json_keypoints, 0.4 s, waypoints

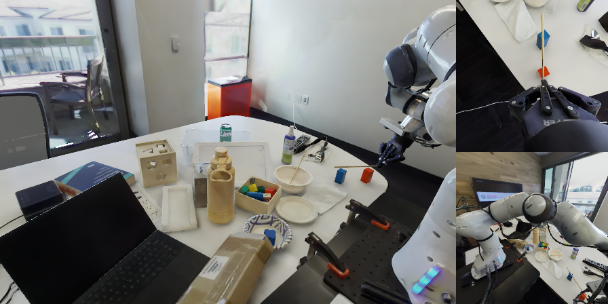R 294 -588 87, 25 35 -90, 82 -58 1, 2. Camera 29 524 632, 65 -59 -47, -66 -75 3
{"arm": {"points": [263.8, -629.1, 195.4, 285.2, -581.1, 87.0, 303.4, -594.1, 87.1]}}

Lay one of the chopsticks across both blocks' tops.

{"arm": {"points": [264.4, -628.4, 194.1, 286.0, -580.8, 85.6, 302.3, -592.5, 85.5]}}
